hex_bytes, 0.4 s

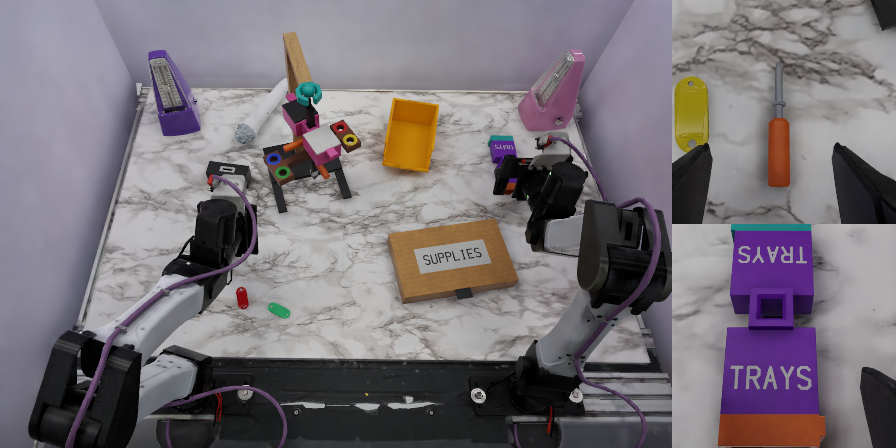R 415 864 637, -1 26 96, 100 0 1, 84. L -188 858 482, 3 53 85, 100 1 -4, 53. Camera 936, 1 87 50, 100 -1 0

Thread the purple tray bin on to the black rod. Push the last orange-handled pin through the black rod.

72781581B7D384381F00B77081C8918018647F77C9
